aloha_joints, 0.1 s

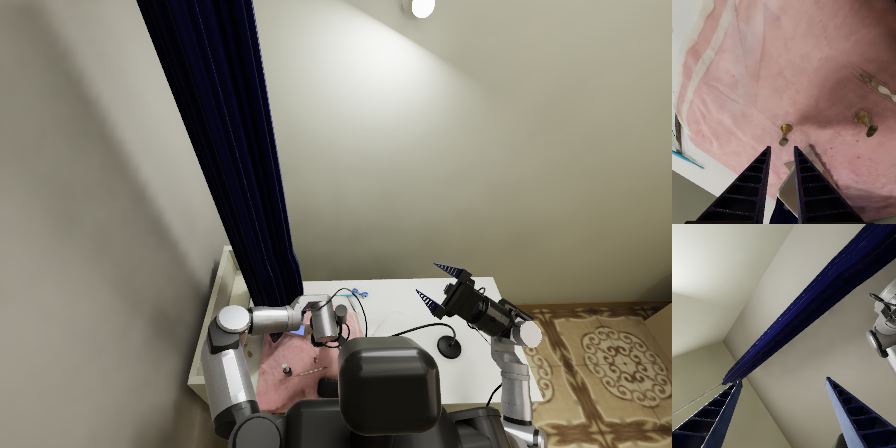R joints -12 -34 -25 -105 -141 65 -22, 383 -204 437, 44 81 38, -55 58 -60, 84. L joints 92 175 91 -99 70 64 145, 408 75 47, 18 -5 -98, -66 73 -16, 25. Camera -96 56 1184, 68 -2 -73, -5 -100 -1
[1.611, 3.055, 1.583, -1.726, 1.220, 1.119, 2.523, 0.24, -0.212, -0.591, -0.428, -1.832, -2.455, 1.135, -0.380, 0.81]

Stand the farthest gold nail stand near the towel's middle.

[1.618, 3.064, 1.577, -1.710, 1.218, 1.111, 2.534, 0.25, -0.212, -0.591, -0.428, -1.832, -2.455, 1.135, -0.380, 0.82]
